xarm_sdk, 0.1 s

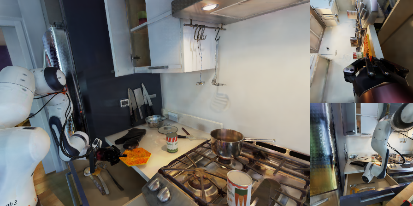R 479 94 43, 54 -83 -14, -7 12 -99, 9. Camera -8 -572 552, 75 62 -24, 62 -78 -8
arm.set_servo_cartesian([479.3, 94.4, 43.3, -97.8, 0.3, -147.2])
arm.set_gripper_position(83)

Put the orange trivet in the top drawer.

arm.set_servo_cartesian([443.2, 97.9, 69.7, -96.4, 0.0, -160.9])
arm.set_gripper_position(0)
